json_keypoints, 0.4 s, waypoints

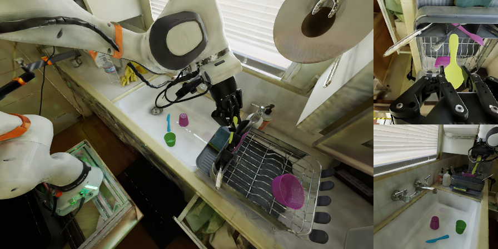R 482 -417 496, 3 -54 -84, 100 8 -2, 34. Camera 198 -474 837, 44 40 -81, 67 -74 0
{"arm": {"points": [478.6, -351.5, 596.9, 455.1, -419.0, 496.7, 509.4, -414.4, 495.7]}}

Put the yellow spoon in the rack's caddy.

{"arm": {"points": [484.0, -351.2, 540.2, 476.8, -417.1, 439.7, 497.0, -415.4, 439.2]}}
